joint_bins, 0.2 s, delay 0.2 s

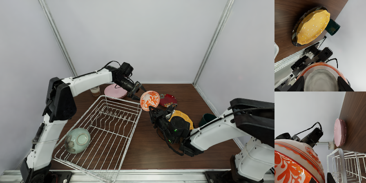R joints 63 103 30 73 34 90, 279 -69 160, 88 48 1, 1 0 -100, 14. L joints -38 133 125 -52 57 -73, 338 -39 195, -29 -83 -47, 46 -55 70, 48. Camera -87 6 582, 77 0 -63, 0 -100 0

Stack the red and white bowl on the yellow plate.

128 130 128 132 128 128 0 128 127 127 128 127 128 18
